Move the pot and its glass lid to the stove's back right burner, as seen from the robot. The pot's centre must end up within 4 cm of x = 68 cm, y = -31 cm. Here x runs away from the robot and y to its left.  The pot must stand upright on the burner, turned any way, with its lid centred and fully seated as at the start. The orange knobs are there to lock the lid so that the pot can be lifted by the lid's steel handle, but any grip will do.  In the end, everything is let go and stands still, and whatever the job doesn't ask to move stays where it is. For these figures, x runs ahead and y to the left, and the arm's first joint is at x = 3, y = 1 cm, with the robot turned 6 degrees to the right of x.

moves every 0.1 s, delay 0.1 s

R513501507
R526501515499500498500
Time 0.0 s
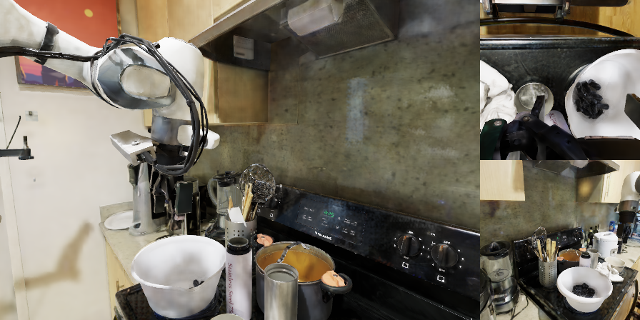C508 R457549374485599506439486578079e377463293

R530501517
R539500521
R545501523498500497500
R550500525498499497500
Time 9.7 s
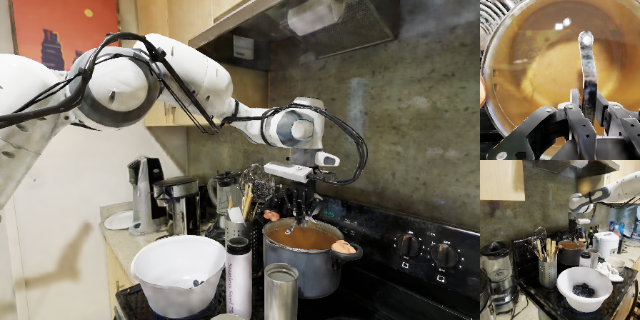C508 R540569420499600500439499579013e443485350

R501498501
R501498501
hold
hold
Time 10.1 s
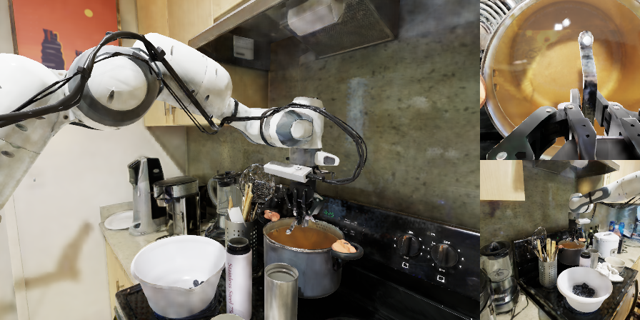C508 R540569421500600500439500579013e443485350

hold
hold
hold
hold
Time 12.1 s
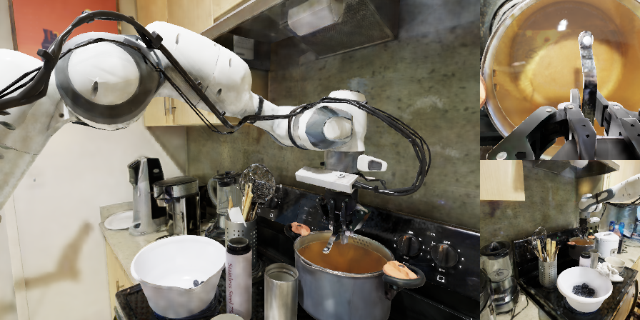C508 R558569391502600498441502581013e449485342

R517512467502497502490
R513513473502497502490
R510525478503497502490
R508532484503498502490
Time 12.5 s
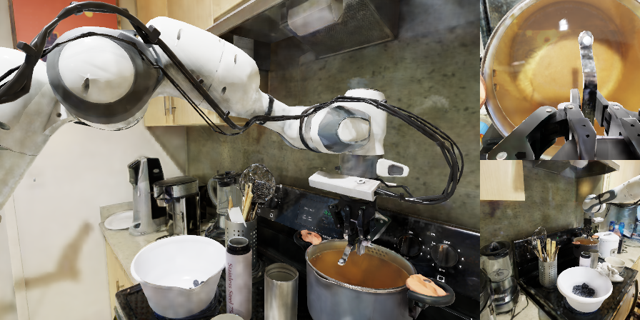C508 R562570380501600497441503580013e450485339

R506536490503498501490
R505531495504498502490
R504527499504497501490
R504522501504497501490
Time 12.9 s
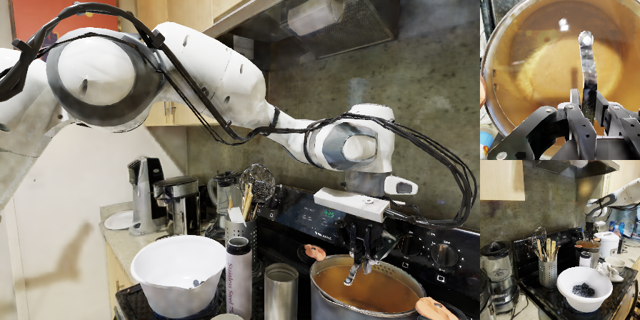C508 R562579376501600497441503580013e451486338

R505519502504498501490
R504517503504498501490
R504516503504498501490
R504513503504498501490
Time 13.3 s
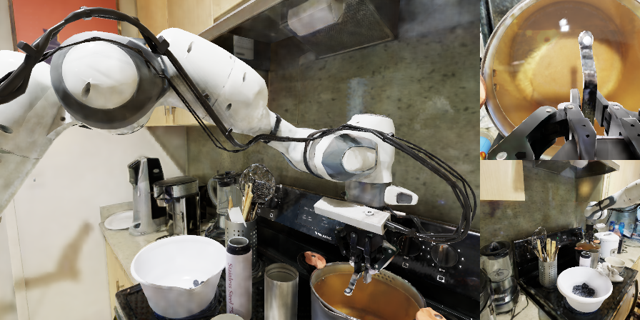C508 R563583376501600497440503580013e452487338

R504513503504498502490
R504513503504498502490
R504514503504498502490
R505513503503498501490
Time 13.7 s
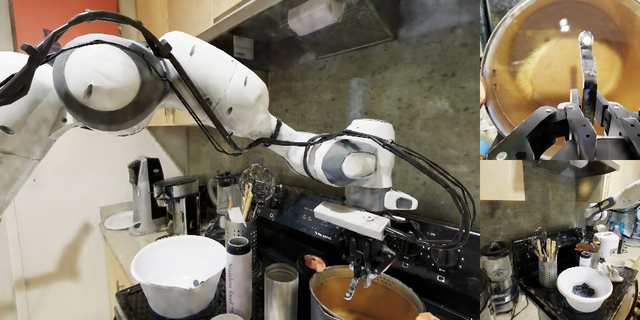C508 R562585376501600497440503580013e452487338

R505511503503498501490
R504510503503498501490
R504510503503498501490
R504510503503498501490
R504510503503498501490
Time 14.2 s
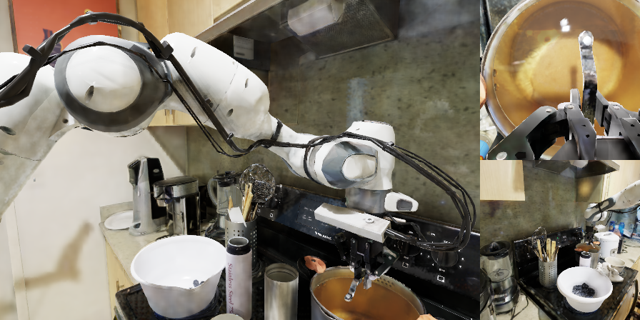C508 R563586376501600498440503580013e453488338

R503509502503499502490
R502509502
R502508503
R501507503
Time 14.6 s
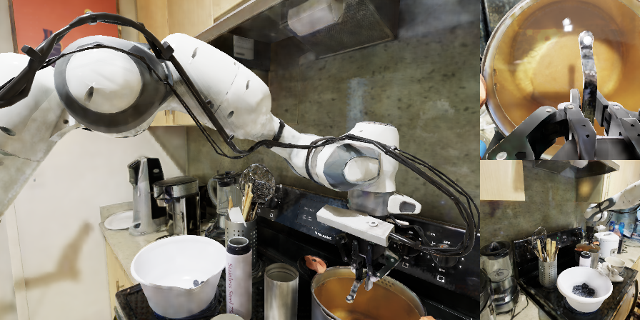C508 R563586376501600500439501579013e453488338

R501507503
R500507502
R499507501
R498507500
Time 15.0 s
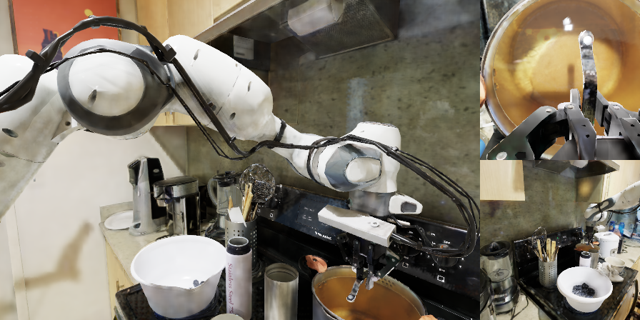C508 R564586377501600501439500579013e454489338

R498507500
R497507500
R497505500500500501540
R497504500500500501540
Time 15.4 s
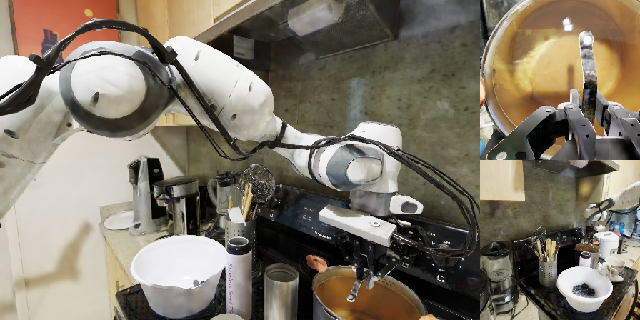C508 R564586377501600501439500579015e454489338

R497501499499500501540
R497498496499500501540
R495486494499500501540
R494475493498500501540
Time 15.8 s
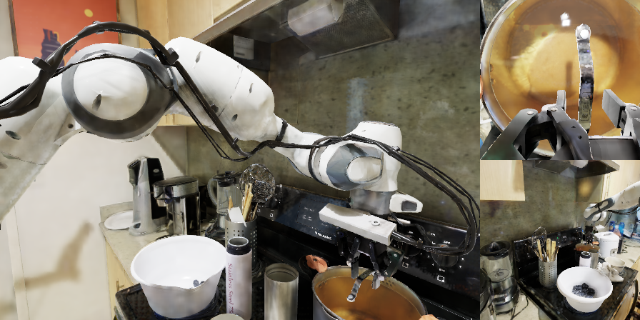C508 R565585378501600502439499579044e454489338

R489456490498500501532
R485441487498500502523
R481440484498500502515
R479445481497501502507
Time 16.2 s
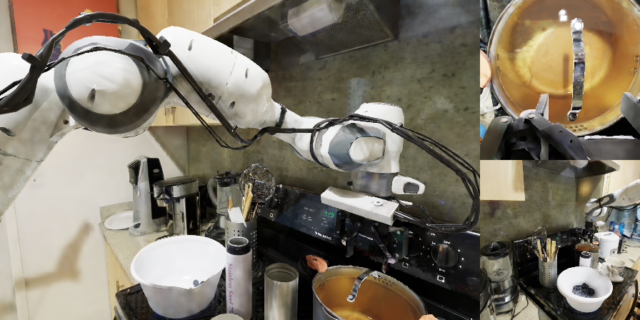C508 R565571379501600503438498579080e452487337

R481466482497501501500
R484485483496501501500
R487499485496501502500
R487505485496501502500
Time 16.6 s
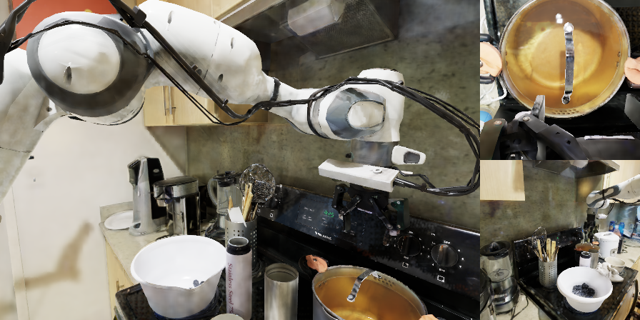C508 R564561378502600504438498579079e449483335

R488506485496501502500
R488506486496501502500
R489505487496501502500
R489503490496501501500
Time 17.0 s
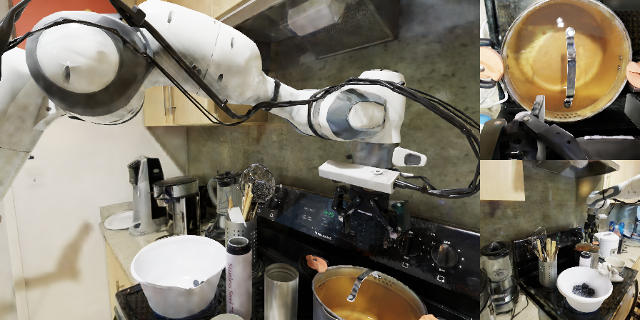C508 R563563376500600503439498579079e449482335

R491500494
R494499498
R497498501
hold
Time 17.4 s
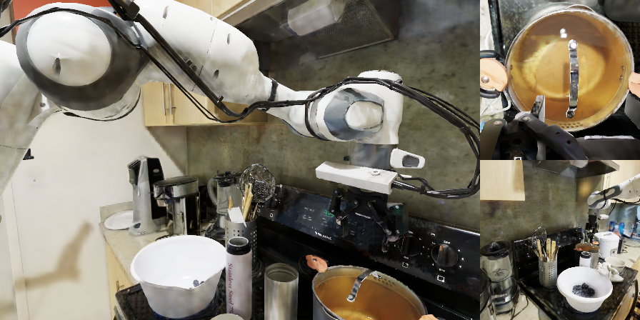C508 R560563374500600500439499579079e448481335

R501501501
R503502501
R503502500
R504501501
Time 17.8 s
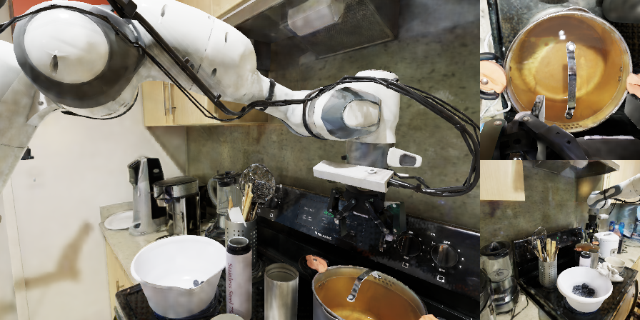C508 R560563374500600500439500580079e447481335

R504501501
R503501501
R503501501
R503501501
R503501501
R503501501
R503501501
R502501501
R502501501
R502501501
hold
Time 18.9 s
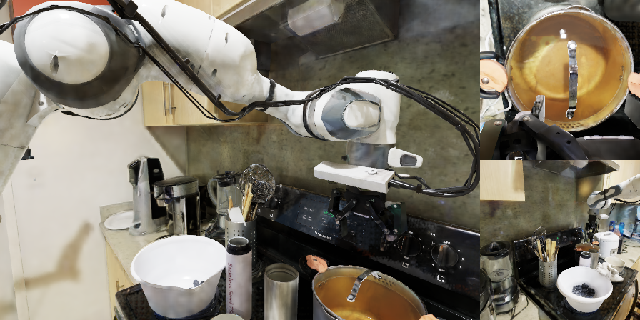C508 R560563374500600500439500580079e447481335

hold
hold
hold
hold
hold
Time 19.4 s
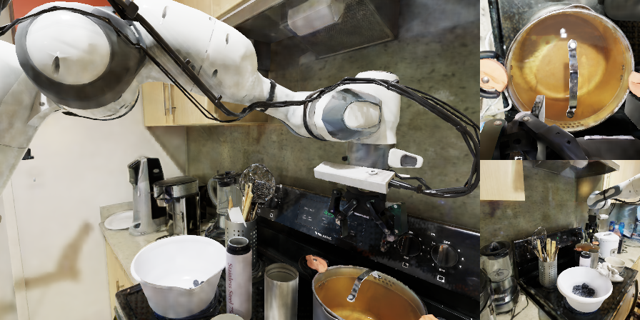C508 R561563374500600500439500580079e447481335

hold
hold
hold
hold
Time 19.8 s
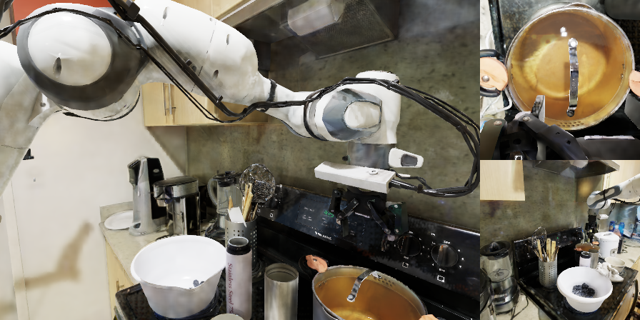C508 R561563374501600500439500580079e448481335

hold
hold
hold
hold
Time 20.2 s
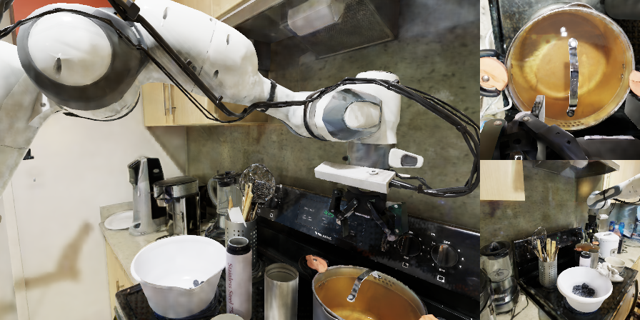C508 R561563374501600500439500580079e448481335

hold
hold
hold
hold
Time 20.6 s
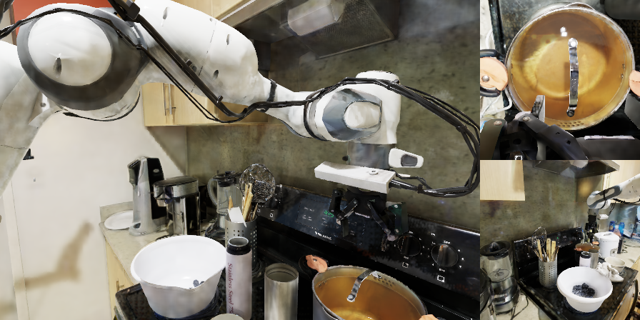C508 R561563374501600500439500580079e448481335

hold
hold
hold
hold
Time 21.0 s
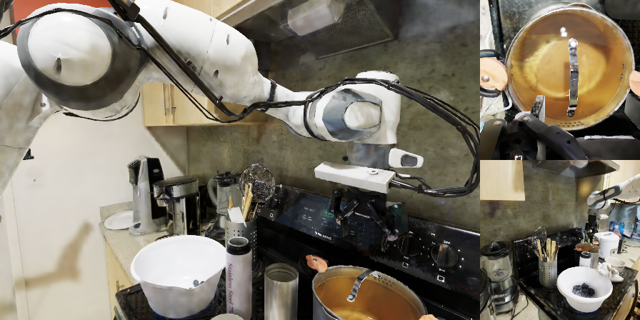C508 R561563374500600500439500580079e448481335

done
